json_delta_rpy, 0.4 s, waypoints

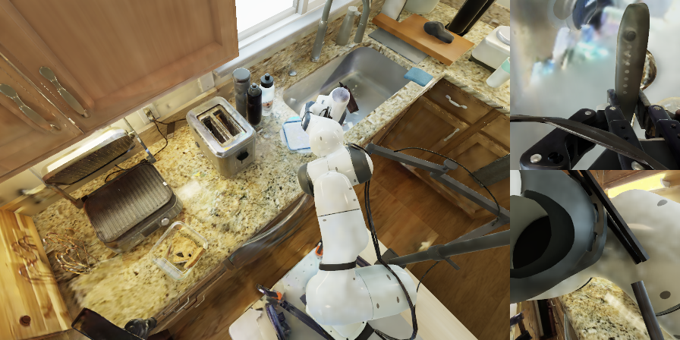R 583 -650 -69, 25 -41 -88, -92 19 -35, 21. Camera 159 199 938, 36 -29 -89, -62 -79 0

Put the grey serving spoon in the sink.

{"arm": {"position": {"x": 8.6, "y": 6.2, "z": -34.9}, "rotation": {"roll": 1.8, "pitch": 2.4, "yaw": 2.8}, "grip": 0.00}}
